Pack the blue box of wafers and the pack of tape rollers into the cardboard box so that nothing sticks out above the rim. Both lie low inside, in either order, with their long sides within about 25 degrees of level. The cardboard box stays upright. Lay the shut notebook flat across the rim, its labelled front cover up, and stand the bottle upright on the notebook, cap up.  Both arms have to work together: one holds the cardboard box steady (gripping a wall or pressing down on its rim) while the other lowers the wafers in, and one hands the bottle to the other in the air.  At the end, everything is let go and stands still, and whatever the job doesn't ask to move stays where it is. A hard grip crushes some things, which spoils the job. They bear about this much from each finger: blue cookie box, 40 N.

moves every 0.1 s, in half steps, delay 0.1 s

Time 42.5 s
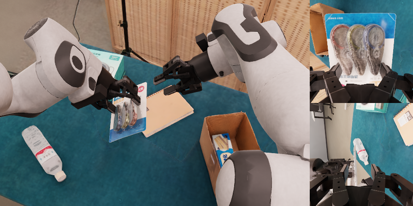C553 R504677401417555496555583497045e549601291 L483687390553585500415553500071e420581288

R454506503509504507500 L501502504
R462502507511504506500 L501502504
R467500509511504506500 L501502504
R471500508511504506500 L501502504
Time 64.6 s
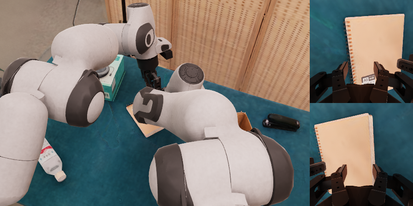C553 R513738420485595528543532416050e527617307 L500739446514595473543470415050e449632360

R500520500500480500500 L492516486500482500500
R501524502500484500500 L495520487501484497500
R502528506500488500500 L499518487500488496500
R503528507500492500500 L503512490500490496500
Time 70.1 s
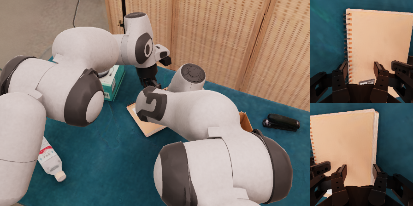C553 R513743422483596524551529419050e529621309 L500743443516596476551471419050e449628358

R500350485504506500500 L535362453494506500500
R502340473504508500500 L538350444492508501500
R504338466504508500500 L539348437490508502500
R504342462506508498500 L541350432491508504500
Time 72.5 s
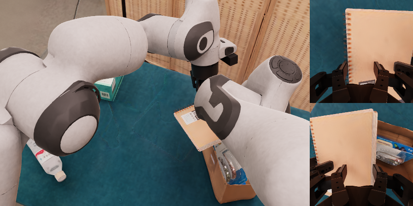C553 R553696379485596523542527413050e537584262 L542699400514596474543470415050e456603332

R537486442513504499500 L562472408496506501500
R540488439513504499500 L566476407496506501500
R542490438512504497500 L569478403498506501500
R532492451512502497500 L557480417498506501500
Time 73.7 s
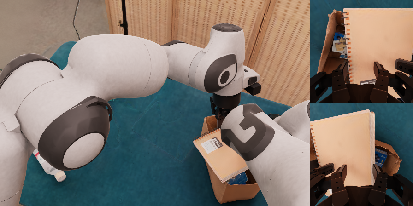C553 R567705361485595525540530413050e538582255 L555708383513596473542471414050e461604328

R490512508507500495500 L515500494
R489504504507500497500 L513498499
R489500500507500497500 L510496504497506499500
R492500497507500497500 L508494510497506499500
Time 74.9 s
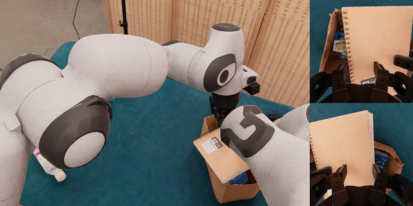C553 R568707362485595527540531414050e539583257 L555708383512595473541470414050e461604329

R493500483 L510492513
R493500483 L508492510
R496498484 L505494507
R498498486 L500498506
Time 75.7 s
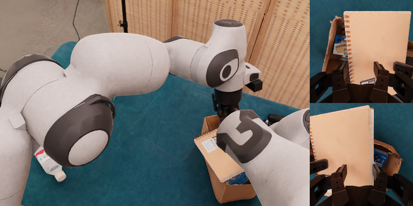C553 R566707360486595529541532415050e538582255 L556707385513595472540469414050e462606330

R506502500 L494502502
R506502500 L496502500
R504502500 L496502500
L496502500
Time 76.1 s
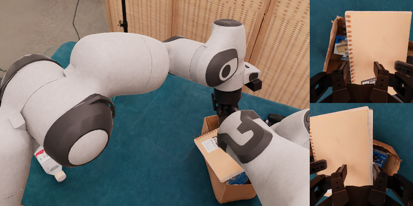C553 R567707360486595529541532414050e538582255 L556707385513595472540469414050e462606330

L496502500
hold
hold
hold
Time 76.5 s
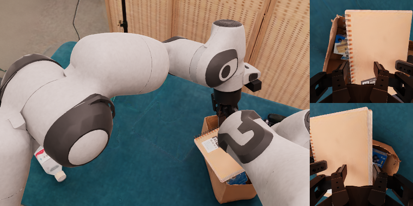C553 R567707360486595529541532414050e538582255 L556707385512595471540469414050e462606330

hold
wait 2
R504476490497500499520 L496470510502500499520
R509450479497500499520 L490444523502500499520
R506420478497500499519 L463436526504506499533
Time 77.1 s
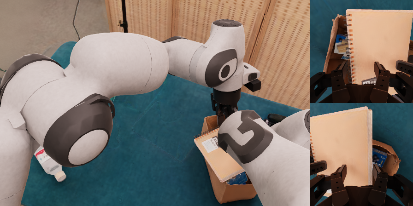C553 R567707360486595528541532415057e538582254 L556707386513595472540469414058e461605330

R501396482497500497507 L438438523504514499521
R492382486 L414446515503520501515
R480384497496500495500 L396472503503522503500
R473392507493498494500 L387490492503524503500
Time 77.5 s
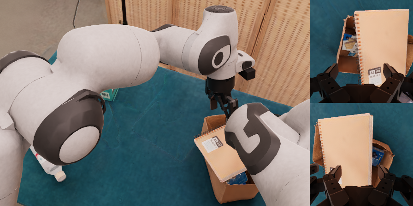C553 R567694358485595527544530415070e536581246 L550700391513596474535471411085e458602329

R467402515491496493500 L384504484503526503500
R474428517491498493500 L408506481505520502500
R476430521490500491500 L412508484506520500500
R476428521490500491500 L410508487508522499500
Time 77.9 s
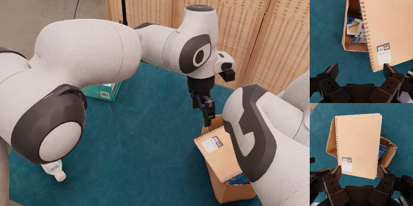C553 R563681360486596523548527416070e534581240 L535700390509596473525472407085e451597326

R473420524489498489500 L400508487508524499500
R478430520492500490500 L414504489506520500500
R478426520492500490500 L412504490508520499500
R476424521490500491500 L408504492508522499500
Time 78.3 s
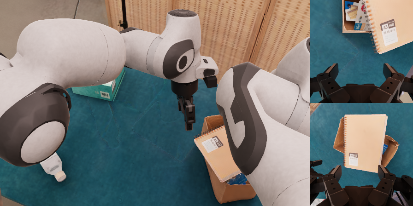C553 R558671364488597519551523417070e533581240 L523703389508596475514474405085e446593323

R473418524490498491500 L401506490510524498500
R477432522492500490500 L416504491508520499500
R476430527492500490500 L414504489508520499500
R475432529489498489500 L409504489509522501500
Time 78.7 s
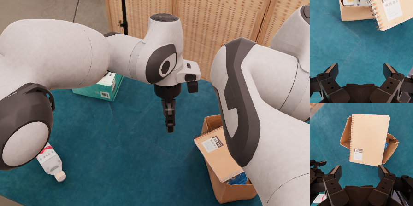C553 R554660366489598516555519418070e533581241 L511705389506597477504476403085e441589320

R473424535489498489500 L401506490509524501500
R479440534490500491500 L418504490508518499500
R477438539490500491500 L415504491508520499500
R478436541489500489500 L412504490508522499500
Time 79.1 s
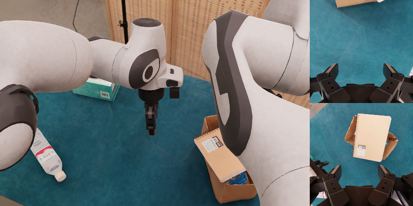C553 R550649368490599512558516420070e532581243 L499707388504598479494479402085e437587316

R474428543488498487500 L402506492508524499500
R480440541489500489500 L419504492508518499500
R478436541489500489500 L415504491508520499500
R478432541489500489500 L413504492509522501500
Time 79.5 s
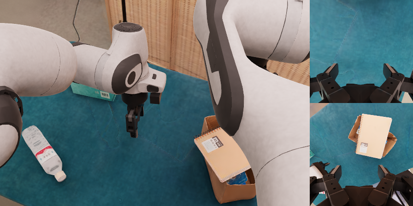C553 R546639371493599508562511422070e533581248 L487709388503598481483482403085e433585313

R475424545489500489500 L404506491509524501500
R480436541492502490500 L419502492508518499500
R482442540494502490500 L417502492508520499500
R485448538494502490500 L413502492508522499500
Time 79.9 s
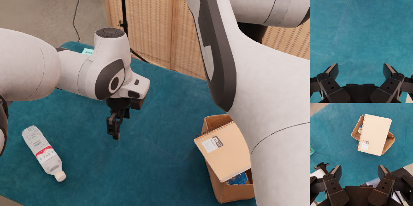C553 R542629375494600504565507424070e533582255 L475712388501599483473484405085e429584310

R483448537493502488500 L404506491508524499500
R486456534494504490500 L420502494508518499500
R492472529496504491500 L417504492508518499500
R498486522497506493500 L415504491508522499500
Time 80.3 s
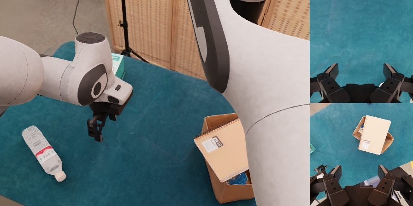C553 R539622377497600501567503426070e534584261 L463714387501599486463487408085e425583307

R502496516498508494500 L406508492510524498500
R503498512498508494500 L420504494508520499500
R504496511500508494500 L417506492508520499500
R504496509500508494500 L415508493509522501500
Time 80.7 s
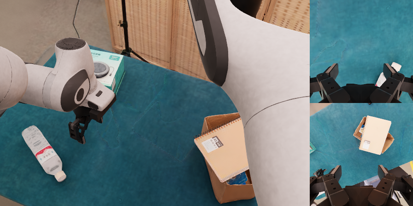C553 R539621379497600500567502425070e534584263 L451716387500599488453490412085e422582304

R501496508500506494500 L409512494509524501500
R499498507 L424508494508518499500
R498500505 L422512493508518499500
L418514494508520499500
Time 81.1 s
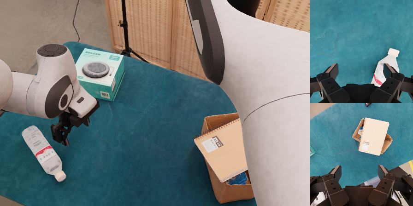C553 R539621380499600500565501424070e534585264 L440719386500600491444493417085e419582303

L409518494508524499500
L424514494506520500500
L422516493506520500500
L425518496508520499500
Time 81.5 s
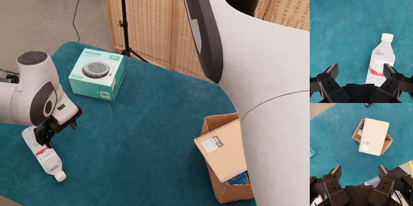C553 R539621380500600500564500423070e534585265 L428723386500600494436496423085e417582303

L426520498508520499500
L429522496507518501500
L447518498505512502500
L457518500503510503500
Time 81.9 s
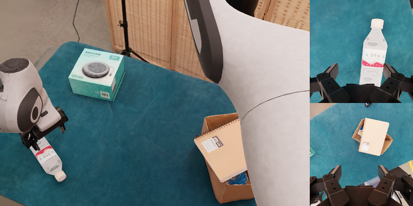C553 R539621380500600500564500423070e534585265 L418725385501600498429499430085e415582303

L462516502503510501500
L463518504501510502500
L463518504501508502500
L465520503501506504500
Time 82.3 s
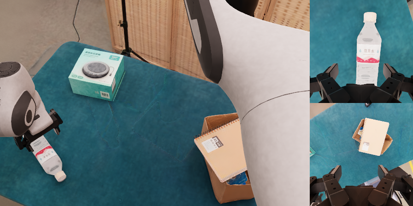C553 R539621380500600500564500423070e534585265 L414726384501600499425501434085e415582303

L469520504
L469522504501504502500
L469520504
L472518505
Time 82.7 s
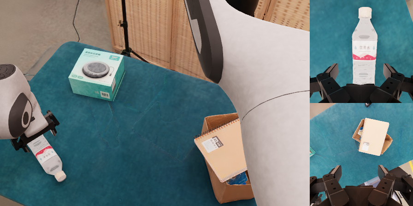C553 R539621380500600500564500423070e534585265 L411727384501600500423501436085e414582304

L478516505
L485514506
L490512506
L491512506
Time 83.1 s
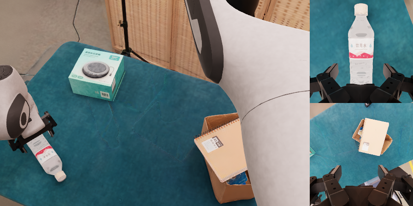C553 R539621380500600500564500423070e534585265 L409728384501600500423501437085e414582305

L491512506
L491510506
L493508505
L496504506
L499500507
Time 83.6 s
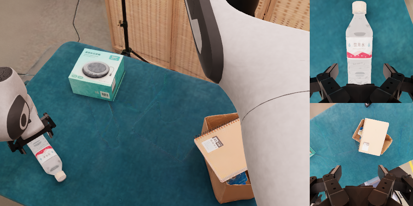C553 R539621380500600500564500423070e534585265 L408730384500600500423500436085e415582306

L502498506
L504496505
L504498500
L504498499
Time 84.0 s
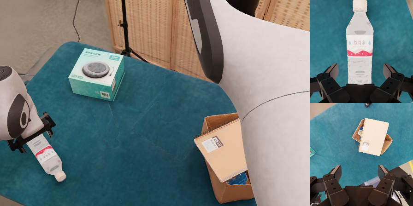C553 R539621380500600500564500423070e534585265 L407730385500600500423501436085e415582307

L503498497
hold
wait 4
L501514497
L501530497
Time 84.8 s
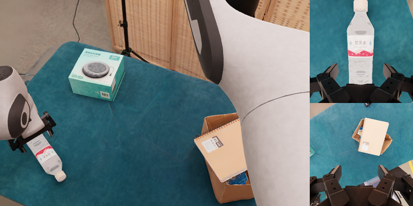C553 R539621380500600500564500424070e534585265 L408730385501600500423501436085e415583308

L501542497
L500550500
L499550503
L500540504
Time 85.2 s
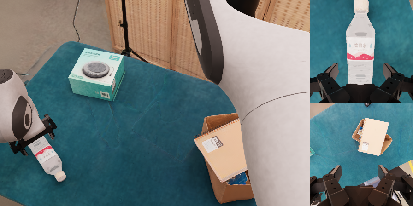C553 R539621380500600500564500424070e534585265 L408734384502600499424501435085e416583311

L499532507
L499526509
L498522512
L498522512
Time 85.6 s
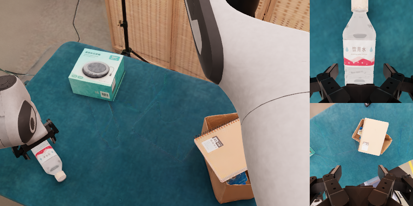C553 R539621380500600500564500424070e534585265 L409738383502600499424500435085e418585317

L496524512
L496520512
L494516511
L492510512
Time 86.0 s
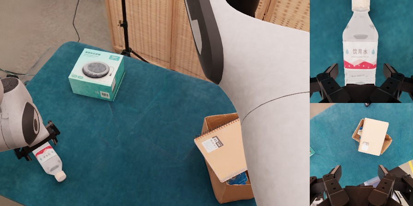C553 R539621380500600500564500424070e534585265 L409740383502600499424501435085e419586319

L492506512
L492504512
L494504511
L495504509
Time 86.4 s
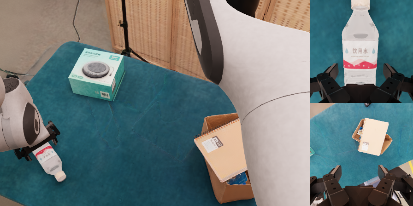C553 R539621380500600500564500424070e534585265 L409741384501600499423501436085e420586320

L496504506
L499504503
hold
hold
